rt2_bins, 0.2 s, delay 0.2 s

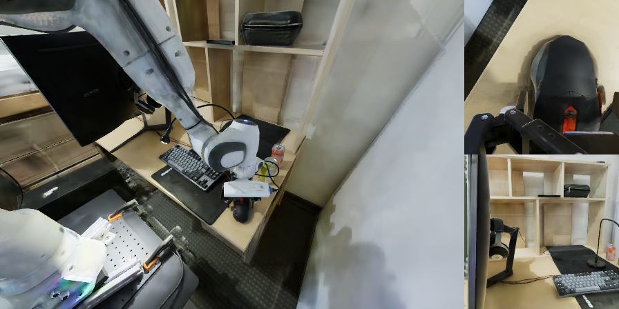R 438 -260 10, -17 -11 -98, -57 82 1, 88. Camera 159 -420 554, 62 44 -65, 58 -81 0

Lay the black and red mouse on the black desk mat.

0 128 128 128 128 128 128 115
